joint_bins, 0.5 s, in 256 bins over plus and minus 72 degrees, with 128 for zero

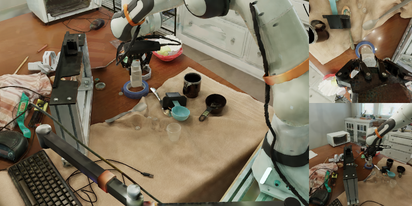R joints 4 41 -15 -98 15 137 18, 662 -117 108, 0 1 -100, 61 79 1, 43. Camera -118 763 948, 46 -60 -65, -79 -61 0

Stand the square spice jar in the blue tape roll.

128 129 127 129 129 128 127 11
